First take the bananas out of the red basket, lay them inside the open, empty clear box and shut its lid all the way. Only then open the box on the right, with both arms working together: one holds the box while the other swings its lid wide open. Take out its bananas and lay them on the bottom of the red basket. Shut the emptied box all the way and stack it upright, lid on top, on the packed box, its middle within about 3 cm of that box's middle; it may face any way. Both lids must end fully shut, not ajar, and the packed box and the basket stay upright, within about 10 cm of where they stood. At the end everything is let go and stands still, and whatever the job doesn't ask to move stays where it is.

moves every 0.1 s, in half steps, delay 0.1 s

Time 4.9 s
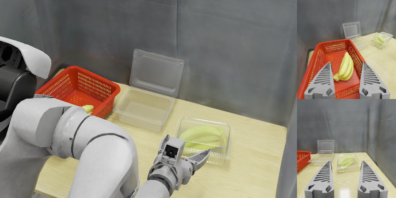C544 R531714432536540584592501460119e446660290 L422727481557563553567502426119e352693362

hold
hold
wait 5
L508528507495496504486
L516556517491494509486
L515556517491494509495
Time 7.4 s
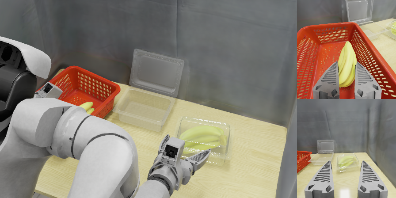C544 R531714432536540584592501460119e446660290 L430750490544577546571501429067e357703385

L511426495510508489479
L511424495510508489479
L512424497510508489490
R501500530499498503460 L520430500510508489490
R502500561497494503460 L529434500510510489490
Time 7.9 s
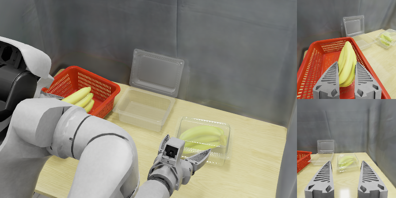C544 R531714432536540584592501460109e447662291 L431732490553569550567501426067e355702383

R502494581500492504460e553610544 L534434502510510489490
R503490558502496504476 L526452504509508491490
R504490557501496502484 L540472506506510493490
R503494569497494503500 L561482507502514495490e488504556
R503492582498492505500 L573484510503518497490e484504576
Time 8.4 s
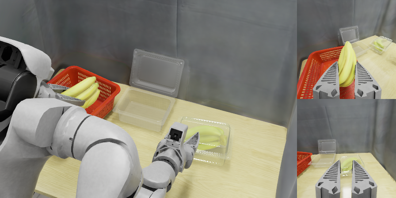C544 R532716446531544584593503464049e456681301 L438722490562562549562500421067e355702385

R503486560 L543490511502512499490
R503488560501496502500 L545494512502512499490
R499498569500494504500 L561496509501514497490
R502496581500492504500 L571494511500516496490
R503494558499494503500 L548494509501510497490
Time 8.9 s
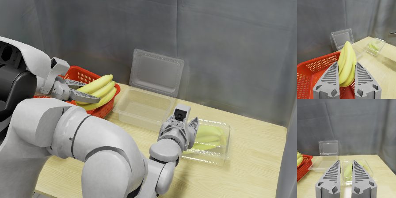C544 R532715462525546585595506469049e466699320 L452721493568560542552500415067e355703399

R501492559499494503500 L549492511503512497490
R499496569498494505500 L562494511503514497490e508498551
R500494581498494505500 L572492513503516497490e510496561
R501492559 L545494512504510498490
R503492558500496504500e540512563 L548492513503512497490
